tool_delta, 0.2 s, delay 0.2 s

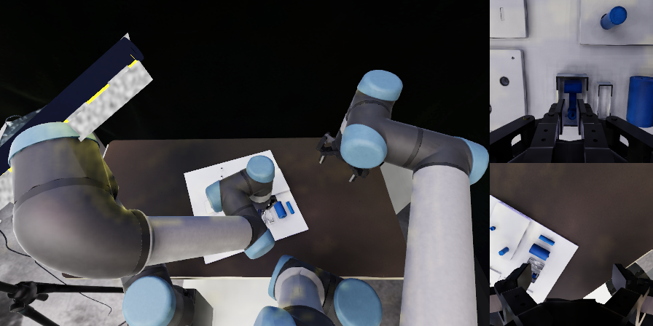R 251 625 414, -3 100 -1, 76 1 -66, 85. L 35 873 394, 0 100 0, 95 0 31, 14. Camera 934, -1 82 57, 100 1 0

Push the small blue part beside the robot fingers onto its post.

R500500500 L501502491500500500540
